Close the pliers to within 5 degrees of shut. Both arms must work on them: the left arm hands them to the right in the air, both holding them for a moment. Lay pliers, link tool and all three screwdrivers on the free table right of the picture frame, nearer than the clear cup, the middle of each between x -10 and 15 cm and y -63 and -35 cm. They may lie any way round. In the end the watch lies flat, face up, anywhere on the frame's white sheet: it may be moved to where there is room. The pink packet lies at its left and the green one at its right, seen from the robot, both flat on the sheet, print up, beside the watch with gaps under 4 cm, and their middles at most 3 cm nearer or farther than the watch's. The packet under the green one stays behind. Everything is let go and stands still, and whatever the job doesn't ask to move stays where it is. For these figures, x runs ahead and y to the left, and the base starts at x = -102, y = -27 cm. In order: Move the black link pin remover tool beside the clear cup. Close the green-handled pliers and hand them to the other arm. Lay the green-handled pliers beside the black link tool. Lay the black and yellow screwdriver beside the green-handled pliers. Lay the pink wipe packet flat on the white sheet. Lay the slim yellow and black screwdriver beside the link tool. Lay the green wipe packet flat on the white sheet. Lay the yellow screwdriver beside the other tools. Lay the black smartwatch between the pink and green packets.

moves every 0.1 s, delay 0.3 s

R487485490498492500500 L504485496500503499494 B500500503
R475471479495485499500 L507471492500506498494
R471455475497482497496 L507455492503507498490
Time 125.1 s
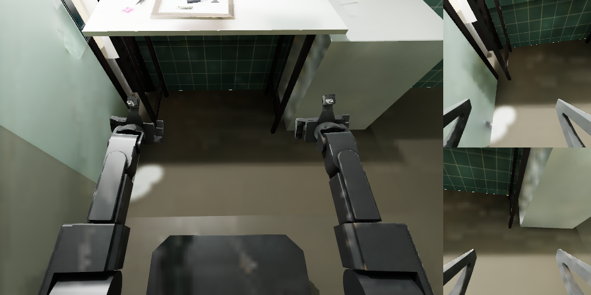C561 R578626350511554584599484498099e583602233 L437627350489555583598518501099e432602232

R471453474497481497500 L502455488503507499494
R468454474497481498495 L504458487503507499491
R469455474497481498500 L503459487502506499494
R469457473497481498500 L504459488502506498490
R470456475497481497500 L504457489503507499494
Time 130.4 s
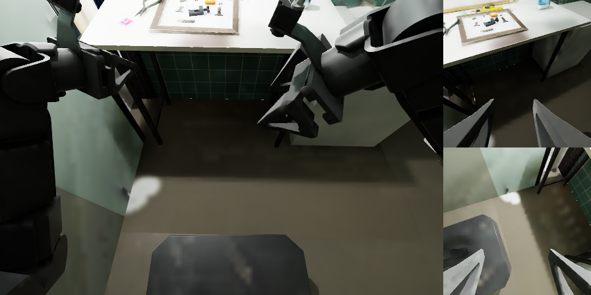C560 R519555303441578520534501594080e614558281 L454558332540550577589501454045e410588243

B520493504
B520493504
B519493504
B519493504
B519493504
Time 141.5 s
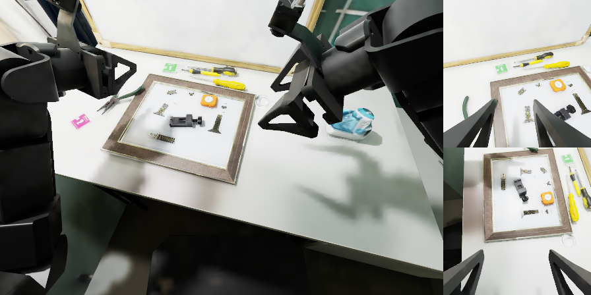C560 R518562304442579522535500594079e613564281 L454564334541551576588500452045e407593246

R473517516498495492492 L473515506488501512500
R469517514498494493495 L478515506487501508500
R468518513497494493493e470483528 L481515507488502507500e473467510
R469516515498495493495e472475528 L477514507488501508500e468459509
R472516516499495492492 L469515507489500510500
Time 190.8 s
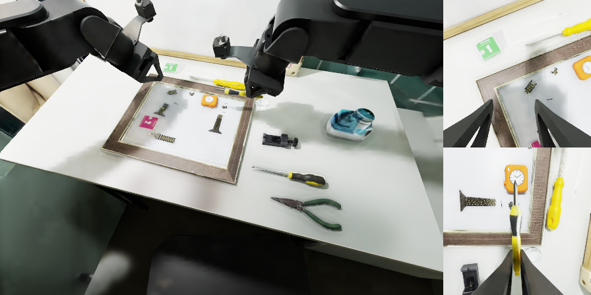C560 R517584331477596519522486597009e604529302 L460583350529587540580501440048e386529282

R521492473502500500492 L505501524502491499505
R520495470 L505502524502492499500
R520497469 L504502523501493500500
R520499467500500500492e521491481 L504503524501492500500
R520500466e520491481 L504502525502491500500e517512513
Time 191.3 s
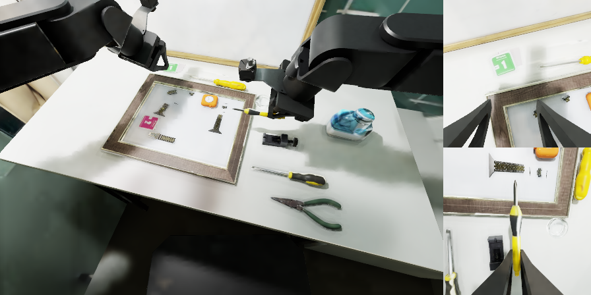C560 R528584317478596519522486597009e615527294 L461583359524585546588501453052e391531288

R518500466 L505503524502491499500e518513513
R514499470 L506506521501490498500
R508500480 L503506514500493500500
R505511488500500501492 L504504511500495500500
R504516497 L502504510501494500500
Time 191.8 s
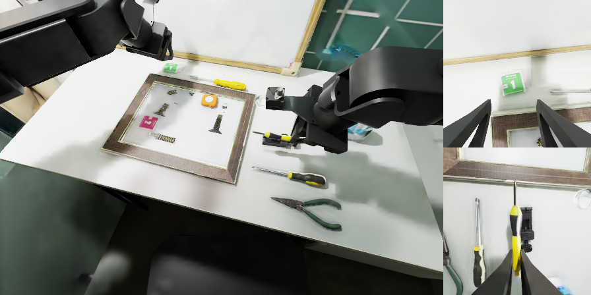C560 R537585302479596520523485596009e624526286 L462584369517584551594501466052e397534293

R507521495 L503505510501493500500
R505513499 L504505508501496500500
R505510503 L504505507501496499500
R504510505 L502505507501494499500
R505512506500503499492 L503505506501494500500
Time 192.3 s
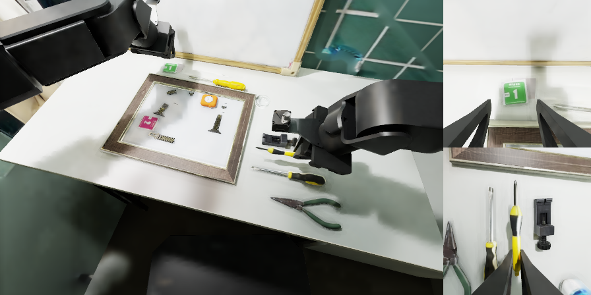C560 R538590296477595520522485596009e626529283 L462586372513584553597501476052e401536296

R505511507499503499492 L505505505501496500500
R505509507 L505505504501497500500
R504509508 L502507503500496500500
R504510506 L502507504501496500500
R504508506 L504505504
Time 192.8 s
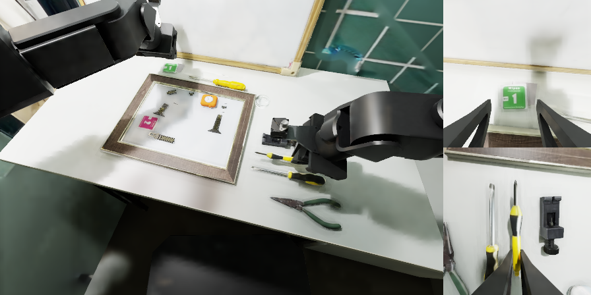C560 R538594296476595519522486596009e626531283 L463587374509583555599500484052e403538297

R504505506 L504504503
R503503506501501499519 L503502504
R503502506501501499519 L502501504
R503502505500501499516 L502501504
R502502505 L503500504
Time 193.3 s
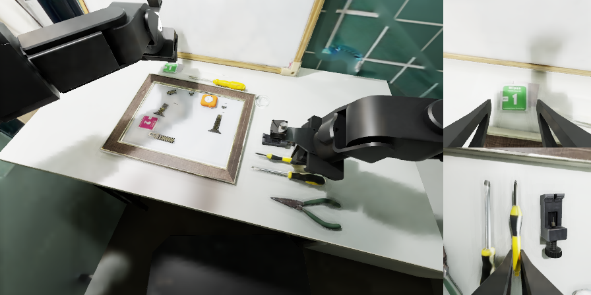C560 R539597297477595519523486596010e626532283 L463589373508583555599499487052e404540297

R502502504 L503500504
R501501502 L502501503
L501501501
hold
hold
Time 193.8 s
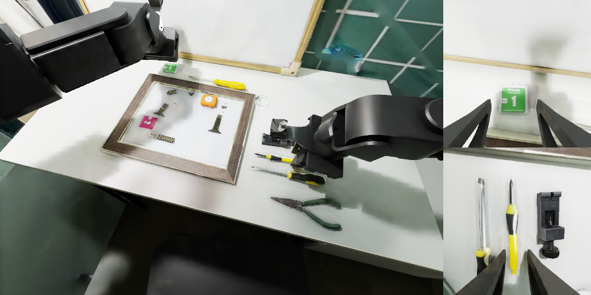C560 R539597298478595520524486596026e626532283 L463589374507583556599500488052e405540297

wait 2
R500496500 L500502501
R500492499 L500505502
R499488499 L500507503499501500500
R498484500 L500507503
R497480499503499501500 L499506503
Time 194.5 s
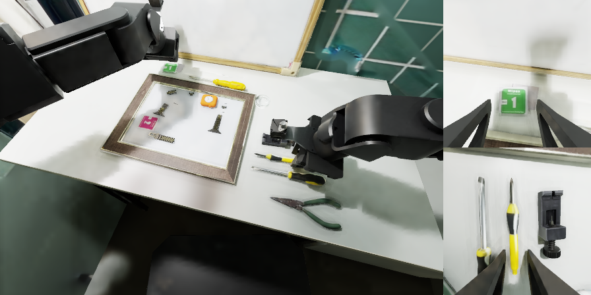C560 R539597297478596518524487596026e626531283 L463590375507583556599500488052e405541298

R497476498503499501500 L500507502
R496471497502498502500 L500508501
R496470498503499502500 L501507500
R497472500504499502500 L501505499
R497481498502498502500 L501503499
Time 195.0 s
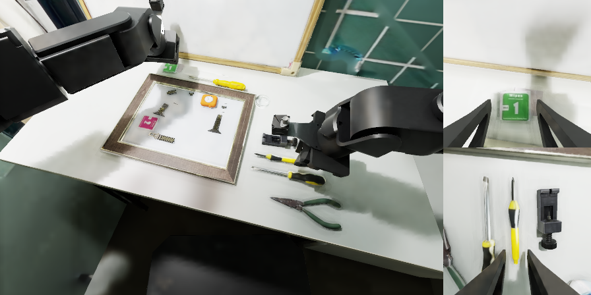C560 R540593296480597517524488596026e626529283 L463593376507583556599500488052e406542298

R498483499503499502500 L501502500
R499483498 L501503500
R498482498502499502500e502485499 L501504499
R498484499503499501500e501484500 L501503499
R500486498503498500500 L501503499
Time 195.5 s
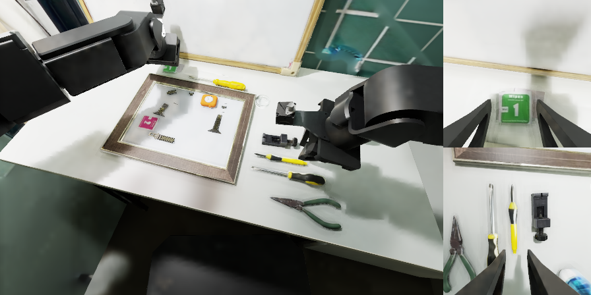C560 R539586296480596517524488596026e626525283 L463594376507583556599500488052e406543298

R499490493 L501502500
R499488495 L501503499
R499490496 L501502499
R499492497 L501502499
R499494497e501493499
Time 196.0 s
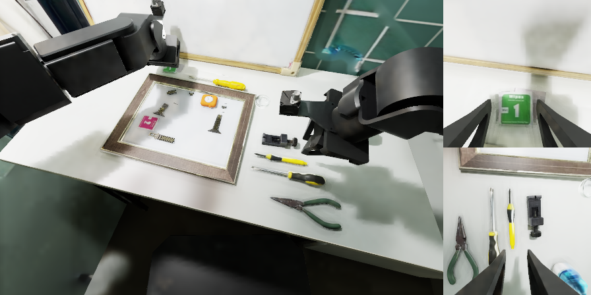C560 R539581297479596518525487596026e627521283 L462595376507583555599500488052e406543298

R499494498e501493499
R500495497
R499497495
R500497497
R500498499
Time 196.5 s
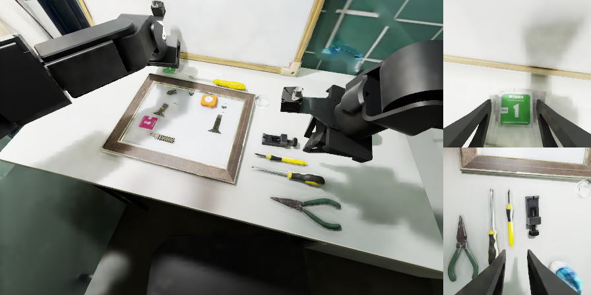C560 R539579297479596519524486596026e627519283 L463596376507583555599500488052e406543298

R500498500
hold
hold
hold
hold
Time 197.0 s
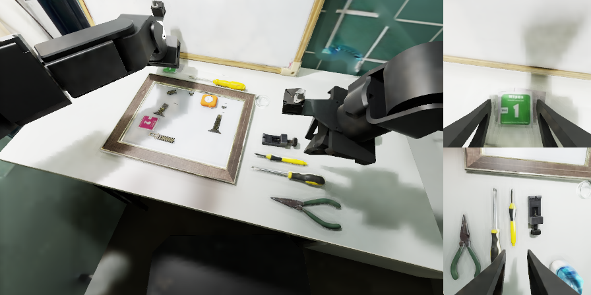C560 R539579296479596519523486596026e627519283 L463596376507583555599500488052e406543298

L500503500
L501505500
L500507500
L500507500
L499505500
L500503499
L499503499
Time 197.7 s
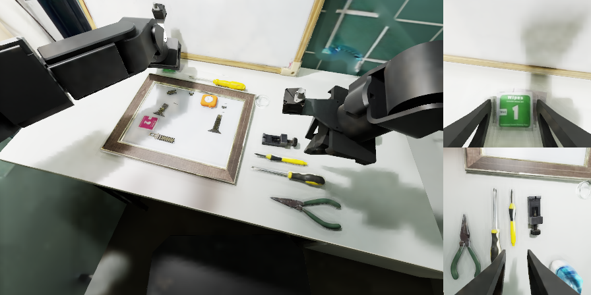C560 R539578296478596520523485596026e627519283 L463597376507583556599500487052e407544298

L500503499
L500503499
L499503499
L500503499
L500502499
L500502499
L500502499
L500502499
hold
L500503500
L500504500
L499504500
L499504499
L499504499
L499504499
L498504499
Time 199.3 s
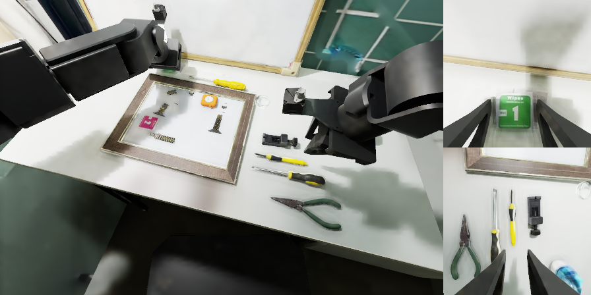C560 R539578296478596520523485596026e627519283 L463598377508582556599499488052e407545298

L498504499
L498503499
L498503499
L498503499
L498503499
L498503499
L498503499
L498503499
L498503499500500500480
L498503499500500500480
L496503499499500501489
L495503499499499501492
L495503499499499501492
L495503499499500501492
L495503499
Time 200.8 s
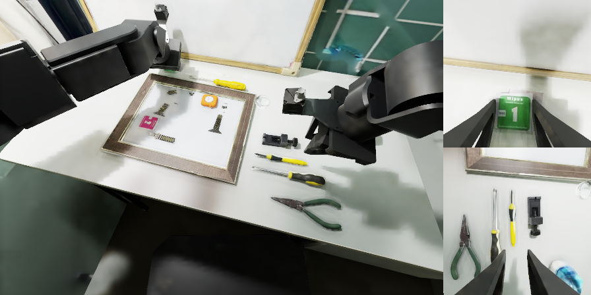C560 R539578296478596520523485596026e627518283 L464598377509582557599499486041e407545298

L495503499
L496503499
L496503499
L496503499
L496503499
L496503499
L496503499
L496503499
L496503499
L496503499
L496503499
L496503499
R498501511 L496498499
R496502521499501500500 L496493499
R497502533499503500500 L497488499
R496502538500504500500 L498483500
R496501538500504500500 L499473501501508500490
R494500537500503501500 L500463502502515500490
R495499540501504501500 L498459501504517500490
R495499540501504501500 L501458500505519499490
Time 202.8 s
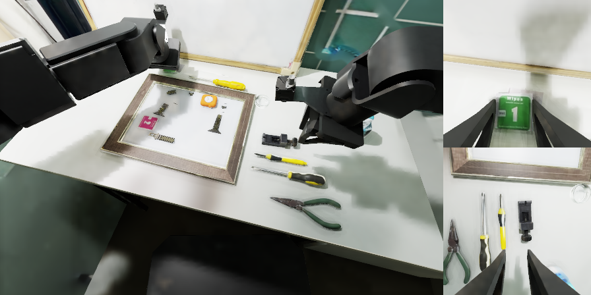C560 R538580303479596516523489597026e625518285 L464598376509584553599499485041e406544297

R495499539501504501500 L507466490504521499490
R494498538501504501500 L508470484504520500490
R493498538500503501500 L512474475504519500490
R492498537500503501500 L515476471504518499490e484494487
R492498538501504501500 L517479468504520499490e485496487
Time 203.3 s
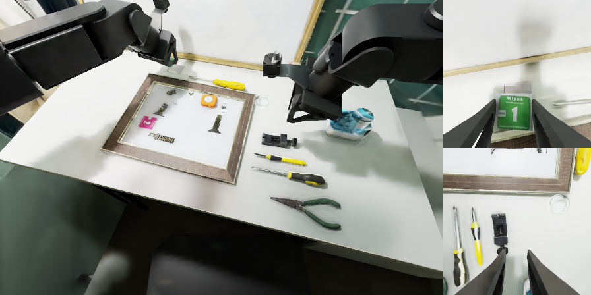C560 R535581316478596515525491596026e620517290 L465590371525584547589498455041e399538294

R491498536500504501500 L517481469504520498490
R488498536500503501500 L514486468503520499490
R487498536501503501500 L513487467503521499490
R485498534500504501500 L514488467503521499490
R484499532500504501500 L514490467502520499490
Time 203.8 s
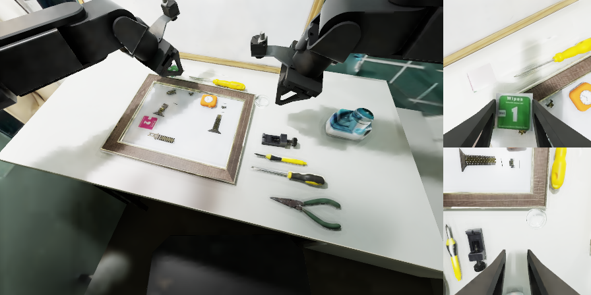C560 R531582329478597513527493596026e613517296 L472586357540584537570498429041e393536289

R482498531500503501500 L514491466502521499490
R481498529500503501500 L514490466503521499490
R480498528500504501500 L513490467503520500490e496499496
R478498526500503502500 L514489466502519500490e497500497
R477498524500503502500 L515491466502518499490
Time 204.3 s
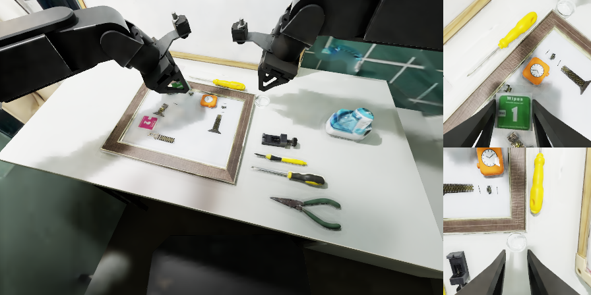C560 R523583340478597512529495596026e603518303 L478586341551583521541498409041e391535287

R476499523499503501500 L517490466503519498490
R476500521499503501500 L515494470503521498490
R475501521500503501500 L513498473503522499490
R478503519499503501500 L510505483502520500490
R480505517499503502500 L508506493502517499490
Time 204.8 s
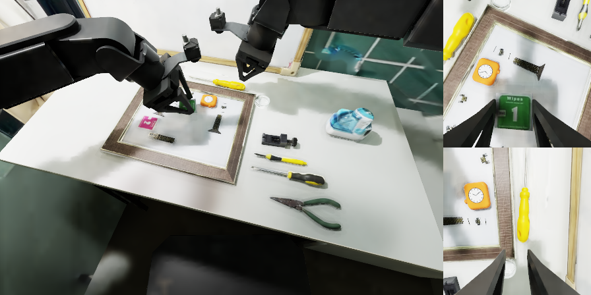C560 R512584349477597511531497595026e592519309 L483586325555583504510498401041e391536286

R485505515499503502500 L503506503502511500490
R490506512499503501500 L501505504502507500490
R491509510498503501500 L502506503502505500490
R492510507498502501500 L503505501501505500490
R493510505498502501500 L503504501501504500490
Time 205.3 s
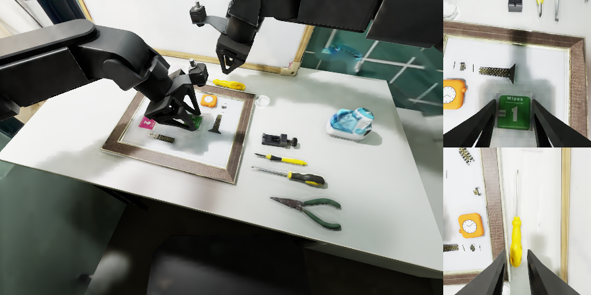C560 R503584355477597511532497595026e581519313 L486591318555583489482499402041e394537290

R496511504 L503502502
R498512503 L502502501
R499514502 L502501500
R499514502498502501500 L503500501
R499511502 L504497501
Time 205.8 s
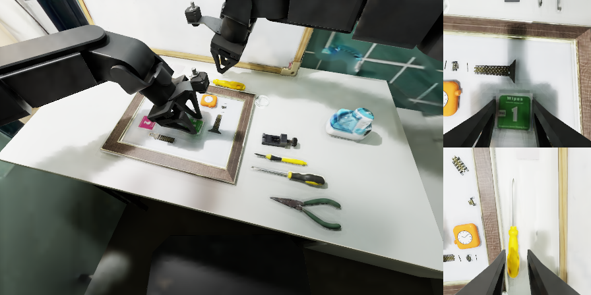C560 R501586357477597511534498594026e578520314 L486595319554583486477499403041e396539291

R499508501 L504495501
R499506501 L503495501
R499506501 L504494501
R499506501 L503495501
R499506501 L503495501
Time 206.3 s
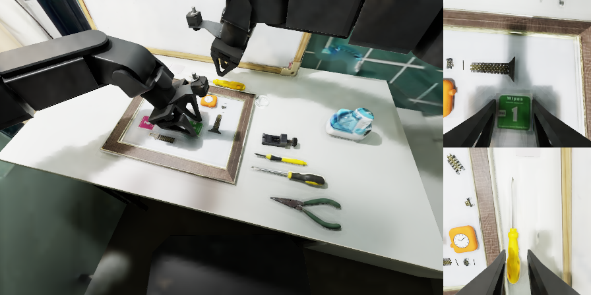C560 R501588357476597510534499594026e577522314 L486597319554583486477499403041e396540291

R499504501 L502495501
L501495501
L501496501
L501496501
L501497501
L501497501e500503499
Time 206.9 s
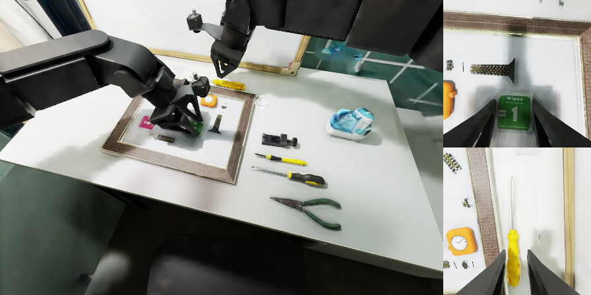C560 R501590357476597509535500594026e577523314 L486597318554583486477499403041e396540291

L501498500
L502498499
L501501498
L500502498
L500502499
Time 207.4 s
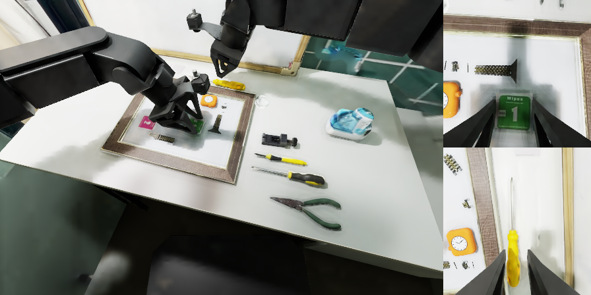C560 R500590358476597509535500594026e577523314 L487595319554583487476500403041e396540291

hold
L500502499
L500502499
hold
hold
hold
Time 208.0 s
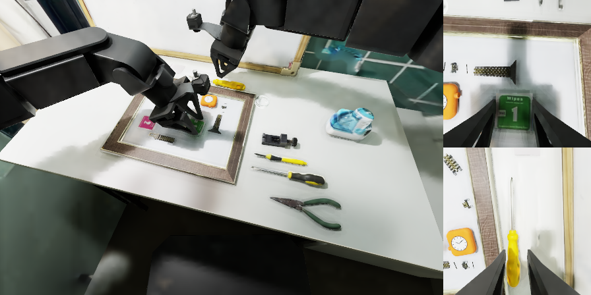C560 R500590358476597509535500594026e577523314 L487596319554583487476500403041e396541291

L499501500500500500514
L499501500500500500512
L500500500500500500509
hold
hold
hold
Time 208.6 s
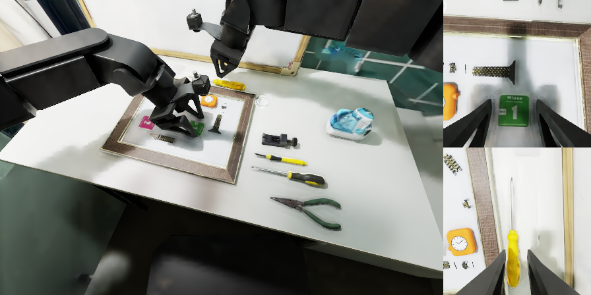C560 R500590358476597509535500594026e577523314 L487596319554583487476500403051e396541291

R500505500 L500495500
R499509499 L500490500
R499512498500499499500 L500485500
R499512498 L499483501
R500511499 L498475504
R502511499 L498472503
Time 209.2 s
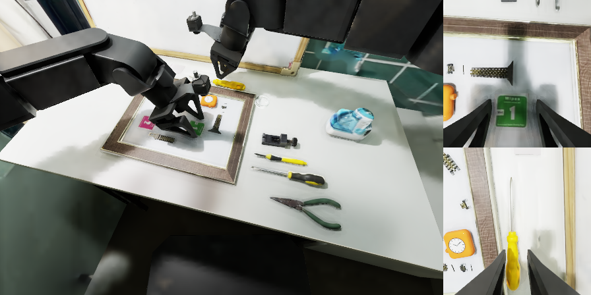C560 R500591358476596510535499594026e576524314 L487595318554583485476499403052e396540291

R503511499 L496474504
R503510499 L494480503
R502509499 L493485502
R502508498 L494487501
R502507498 L494488501
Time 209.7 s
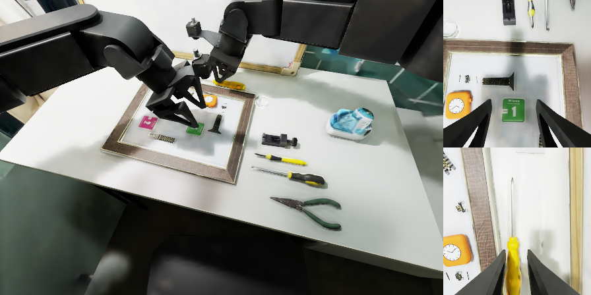C560 R499594358475596510535499594026e576526314 L489585318555582485474500403052e396536292

R503507498 L494490501
R503508498 L494490502
R503508498 L494490502
R503507499 L494490502
R503506499 L493494501
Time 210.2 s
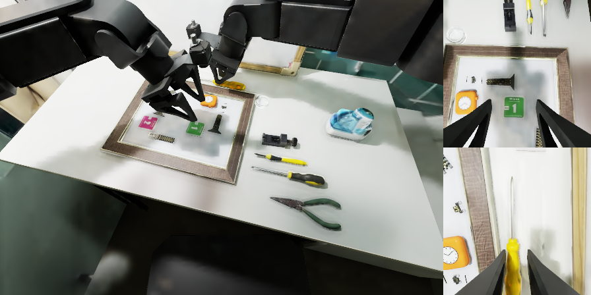C560 R499595358475596510535499594026e575527314 L489580318555582485474500403052e396533292

R502505499 L493497501
R502505498 L494498501
R502505498 L494498501
R502504499 L494498501
R501502499 L494498501
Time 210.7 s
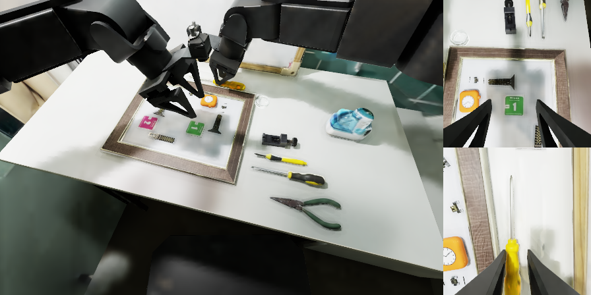C560 R499596358475596510535499594026e575527314 L488577318555582486474500403052e395531292

L496498501
L498499501
hold
hold
R500500500500500500473
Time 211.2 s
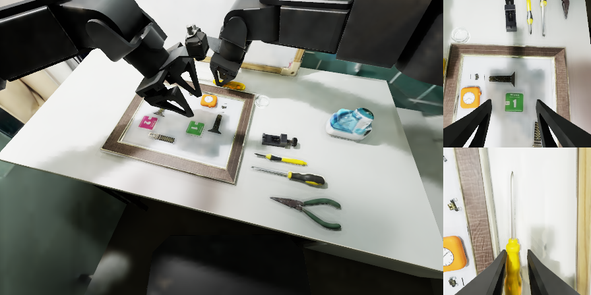C560 R500597358476597510534499594026e575527314 L487577318554583486475500403052e395530292

R500500500500500500473
R500500500500500500485
R500500500500500500485
R500500500500500500485
hold
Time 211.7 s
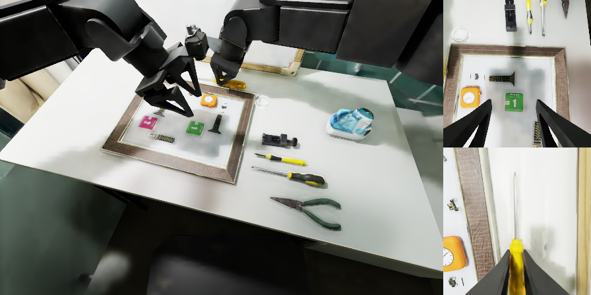C560 R500597358476597510534499594015e575527314 L487577318554583486475500403052e395530292

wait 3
R500495500
R500491500
R500486500
R500482500
R499472499
R499461499
R507462491502500503490
R516469482502501503490
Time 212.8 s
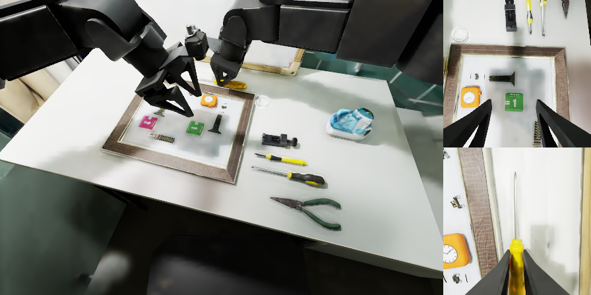C560 R500597356478597508534501594015e576527314 L487577318554583486475501403052e395530292

R521482471
R518485468
R517487467
R519489468502499502490
R520491468
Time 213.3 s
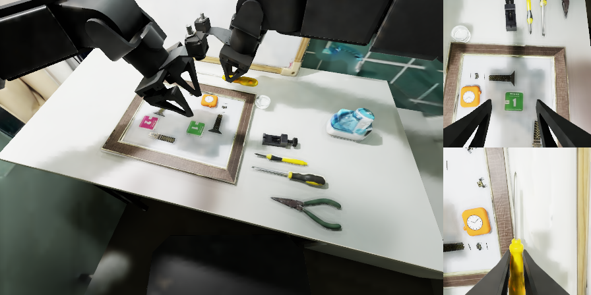C560 R506588349478597508536500593015e586522311 L487577318554583487475501403052e395530292

R520492466
R519493466
R520495466
R521497465500499500490
R522498465
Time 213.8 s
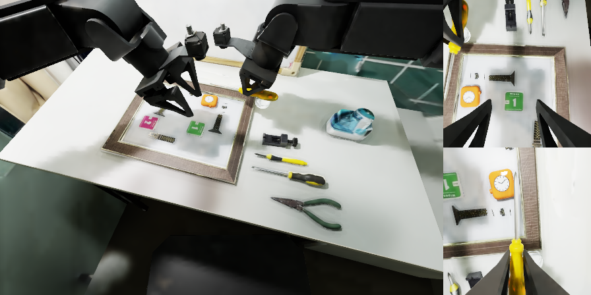C560 R516585335476597510537499593015e600521305 L487577318554583487475501403052e395530292

R523498465500499501490 L501502504499492501500
R524499466 L502505508498484503500
R526499467 L502506504497483504500
R526499468499500500490 L504507500497484503500
R527499469 L505508500497484503500
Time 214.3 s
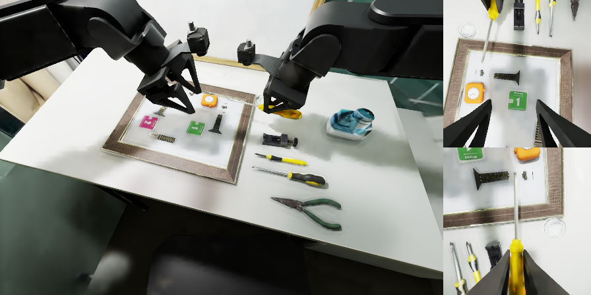C560 R526584321476597511537499593015e612521297 L487577321554584491485500401052e394530291

R528499470 L504510499497484503500
R529499472 L505511498496484503500
R530499472 L506512497496484504500
R530499474500501500490 L509511498496484503500
R531499475 L512511497496485502500e511518506
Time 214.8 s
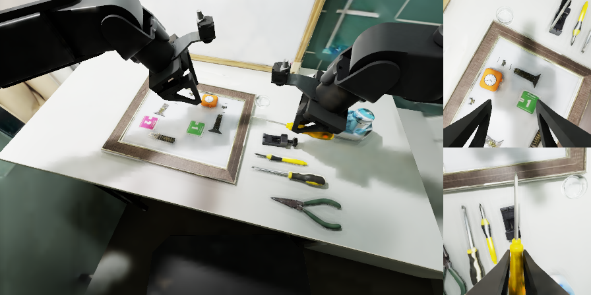C560 R540584308477597510538499592015e625520285 L487578328549587508521497402052e394530291

R531499476 L514512496496486502500e514519509
R532499477 L515509499497485502500
R532499478 L513505502498485502500
R533500478 L514505501498486502500
R532502478500502501490 L513507501498485503500
